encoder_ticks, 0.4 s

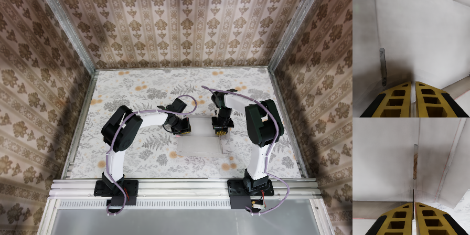R joints 19 111 72 -65 -6 20, 266 -196 30, -26 3 -96, -4 -100 -1, 1. L joints -41 116 70 -21 21 -48, 290 -31 14, 3 -51 -86, 4 -86 51, 0. Camera -169 0 946, 50 3 -86, 0 -100 -3
2263,3308,2868,1312,1975,2273,1,1579,3365,2842,1814,2292,1499,0

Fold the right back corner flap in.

2265,3322,2870,1309,1974,2265,22,1586,3369,2842,1798,2270,1503,0
